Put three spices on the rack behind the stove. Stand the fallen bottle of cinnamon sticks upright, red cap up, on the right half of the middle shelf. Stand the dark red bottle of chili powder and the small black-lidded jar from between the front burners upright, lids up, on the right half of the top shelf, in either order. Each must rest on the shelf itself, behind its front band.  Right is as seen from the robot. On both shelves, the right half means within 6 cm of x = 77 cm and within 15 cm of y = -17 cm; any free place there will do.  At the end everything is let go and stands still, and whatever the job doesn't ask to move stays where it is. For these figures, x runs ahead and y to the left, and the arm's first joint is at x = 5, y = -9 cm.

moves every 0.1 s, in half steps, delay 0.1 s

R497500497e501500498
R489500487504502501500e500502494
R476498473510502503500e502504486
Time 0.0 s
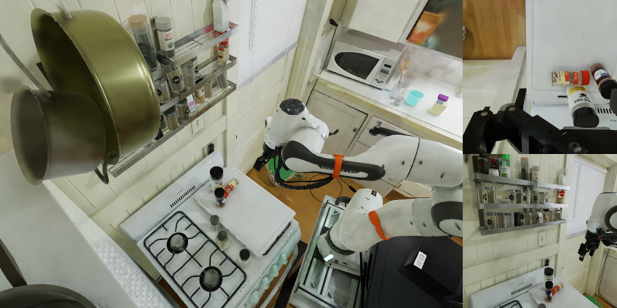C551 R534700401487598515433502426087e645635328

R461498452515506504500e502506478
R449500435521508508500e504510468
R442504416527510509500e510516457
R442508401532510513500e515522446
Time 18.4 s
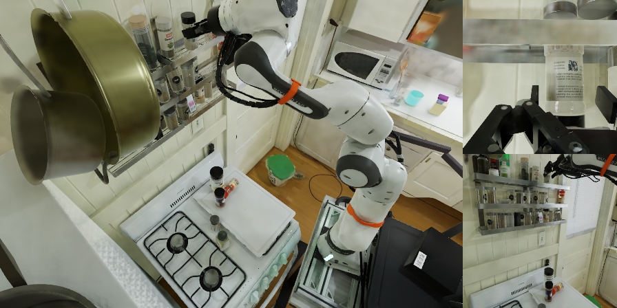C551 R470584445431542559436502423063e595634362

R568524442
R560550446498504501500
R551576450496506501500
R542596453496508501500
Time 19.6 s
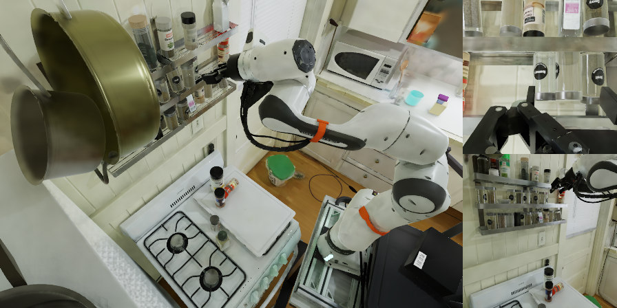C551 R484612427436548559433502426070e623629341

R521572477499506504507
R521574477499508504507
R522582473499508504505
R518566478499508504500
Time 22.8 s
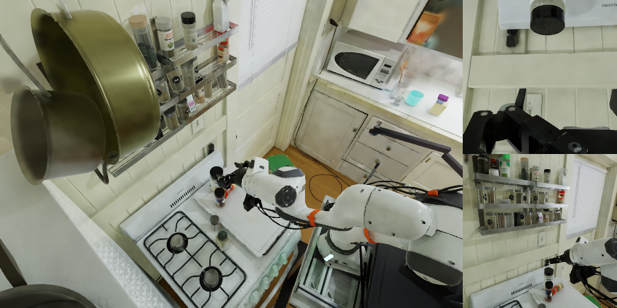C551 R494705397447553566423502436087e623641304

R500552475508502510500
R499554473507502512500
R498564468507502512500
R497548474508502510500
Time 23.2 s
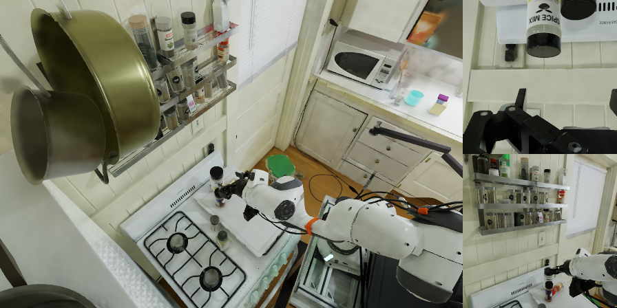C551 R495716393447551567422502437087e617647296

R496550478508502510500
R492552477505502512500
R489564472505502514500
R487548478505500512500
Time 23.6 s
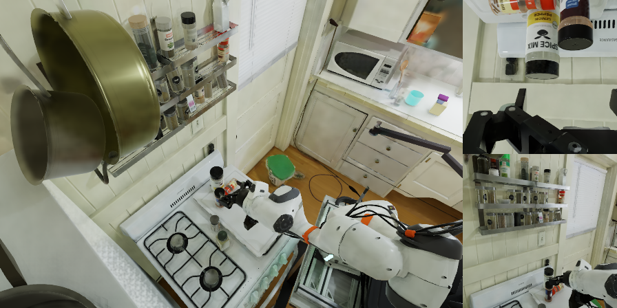C551 R496728390448550569421503439087e611655288

R484552483505500512500
R481550487505498512500
R478554488503498511500
R478550488503498511500
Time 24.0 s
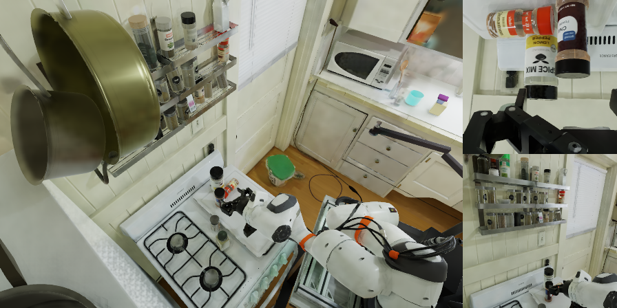C551 R496739389449549571420504440087e606664281

R476532489501498511500
R474524489501496511500
R473518486499496510500
R471516486499496512500
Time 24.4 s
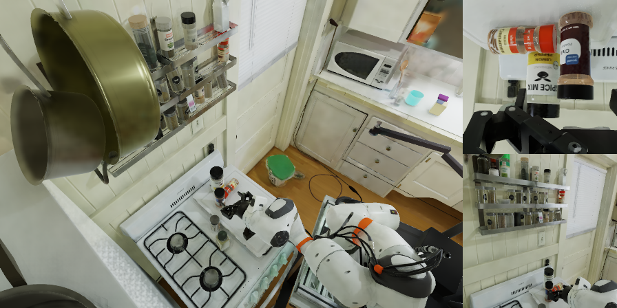C551 R497746389449547572420504441087e601672277

R469514485499494510500
R467512485499494510500
R467510485499494510500
R465510484497494510500
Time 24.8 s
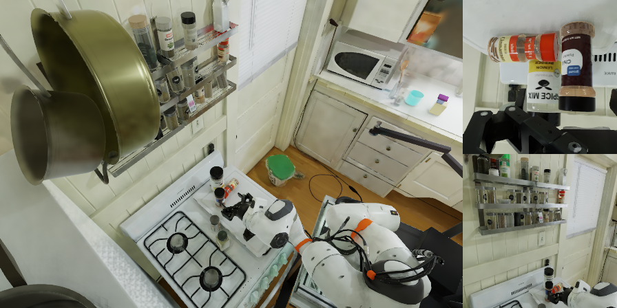C551 R497750390449547572419505441087e598676276

R465510482497494510500
R465504482497494510500
R466500480497494510500
R466496480497494510500
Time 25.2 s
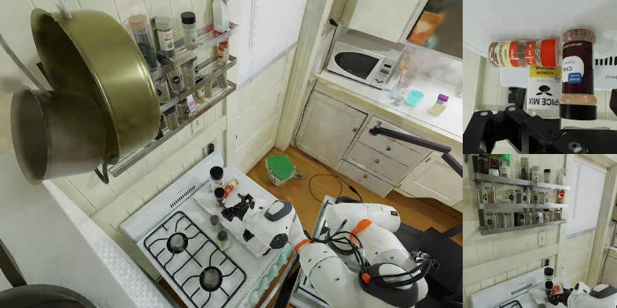C551 R497752390450547573419505441087e597678275

R466494480497494510500
R466494478497494510500
R466494478497494512500
R471494484497496510500
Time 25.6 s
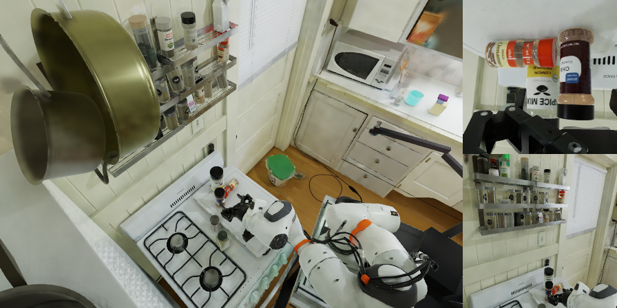C551 R496752389448546572420503440087e597679275

R480496490498498506500
R490498497
R496498499
hold
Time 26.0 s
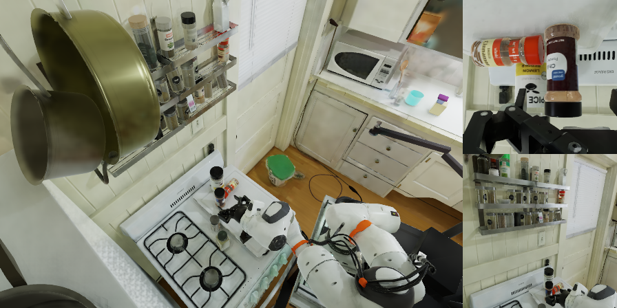C551 R493751388446545571421500439087e595681275

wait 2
R490510516
R480518528
R474522536
R474518534
R475516531
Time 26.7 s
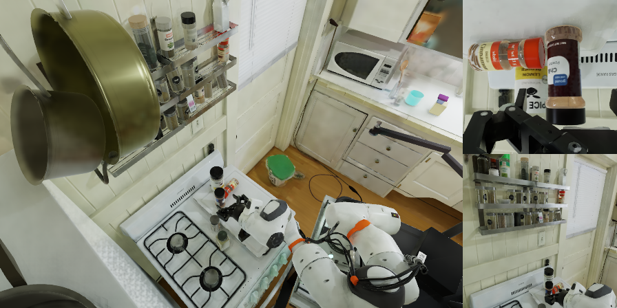C551 R491754391446546571420500439087e591682276

R477512523
R479510517
R482508514
R482506512
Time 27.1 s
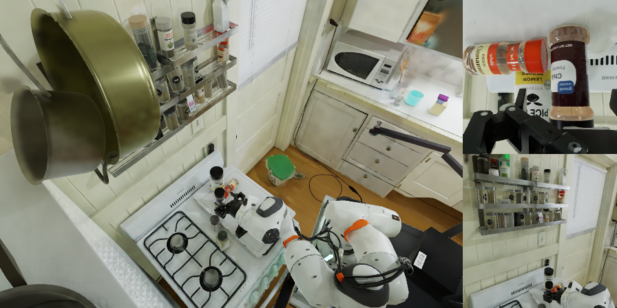C551 R488756395446546571420500440087e584685278

R482506512
R482506512
R485504510
R488502507
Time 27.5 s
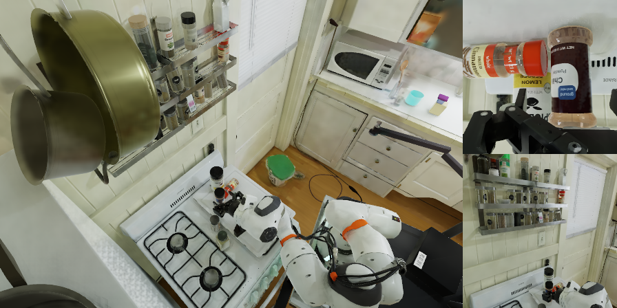C551 R487757397446546571420500440087e581687279

R491498504
R494496500502498501460
R494496498502498501460
R494496498502498501460
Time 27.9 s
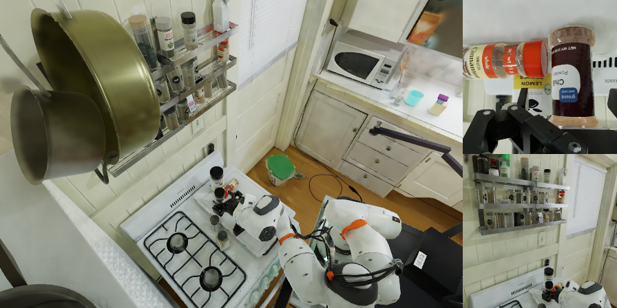C551 R486758398446546571420500439079e580688279

R494496498502498501460
R496496499500500500460
R498498499500500500460
R500498500500500500460
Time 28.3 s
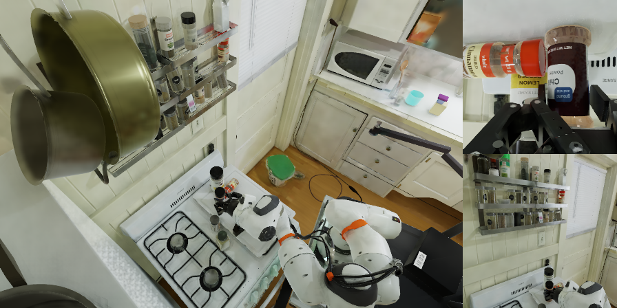C551 R485758397446545571421501439050e580688279

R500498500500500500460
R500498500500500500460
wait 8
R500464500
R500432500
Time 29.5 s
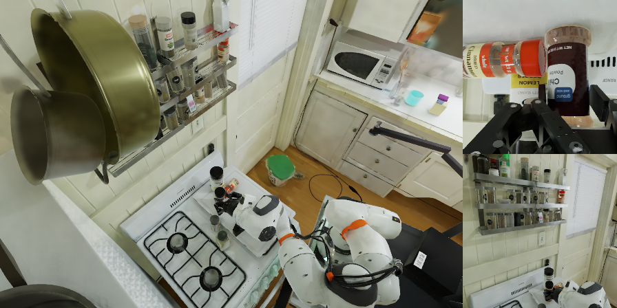C551 R485757397446545571421500439049e580688279

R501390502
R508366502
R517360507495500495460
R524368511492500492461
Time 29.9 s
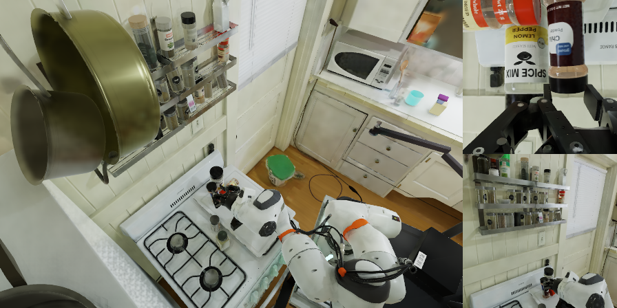C551 R482739399443540572421499438036e584680280

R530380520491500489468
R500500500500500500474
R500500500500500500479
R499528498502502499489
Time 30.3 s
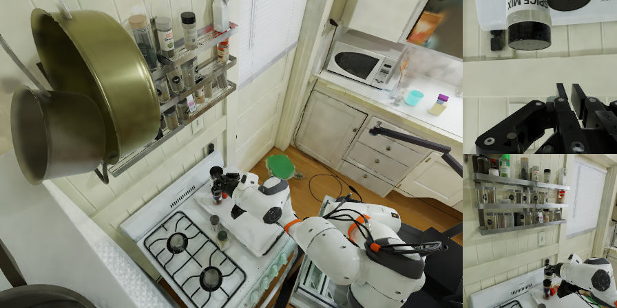C551 R483720400442539571422497438007e593664285

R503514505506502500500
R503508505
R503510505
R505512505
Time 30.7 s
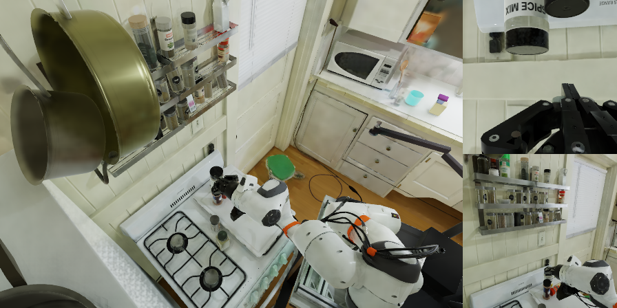C551 R482721400442538572422498438000e591666284

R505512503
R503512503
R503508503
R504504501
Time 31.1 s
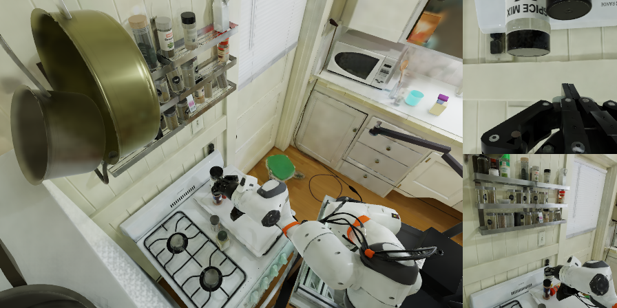C551 R482722400442538572422498438000e591667284

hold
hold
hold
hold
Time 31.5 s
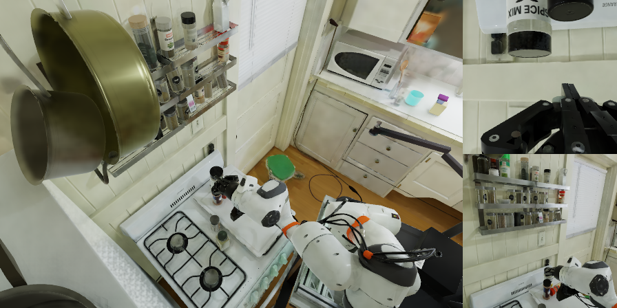C551 R482722401442538572421498438000e590668283

R509524490499498498518
R513548483499498496518
R521572475497496495540
R524584471500496494533
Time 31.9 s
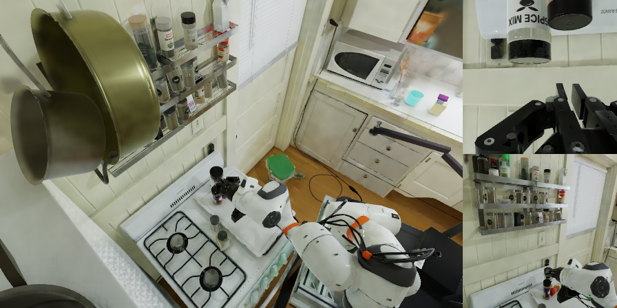C551 R483726399442540571422499437017e590669283

R524576473499496496525
R523570477501496496540
R518560480501496496534
R515554481501498496525
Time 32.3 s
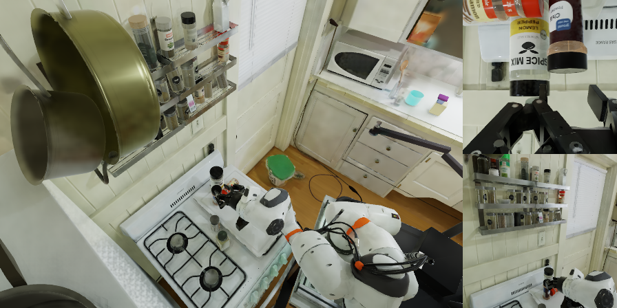C551 R487739395442543569423500436052e589675280

R510544484501498498517
R506534485501498498508
R504526486500496500515
R503522488500496500514
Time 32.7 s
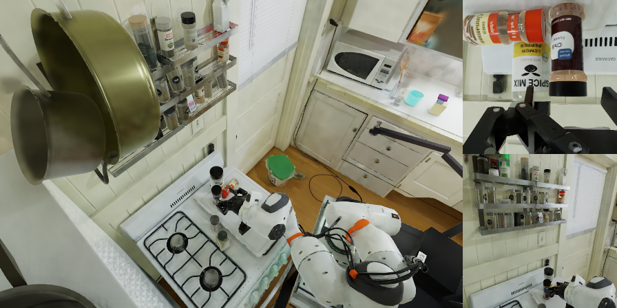C551 R489746393442544569424501435074e589680277

R503520488500498500512
R503520490
R501518490
R499518487501498498500
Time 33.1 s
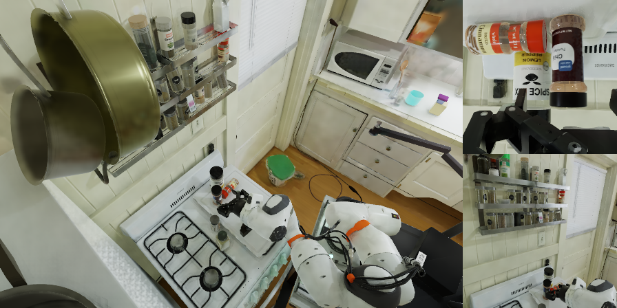C551 R491749393442544569424501435087e589683276

R499516487
R497510489
R497504489
R496502491
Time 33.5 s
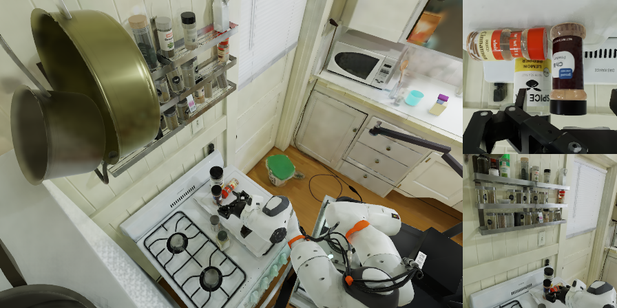C551 R491751392442544569424502435087e589685276

R494502490
R494502490
R496500491
R496500493
R496500493
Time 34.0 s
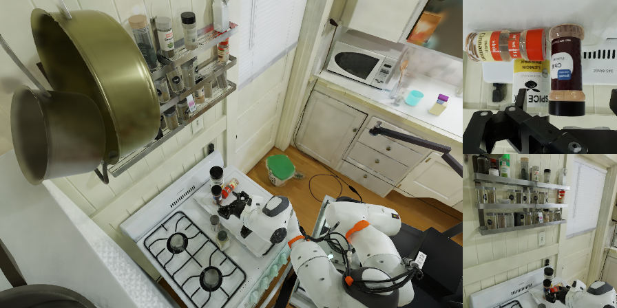C551 R491751392442544568424502434087e589685276

R497500495
hold
hold
hold
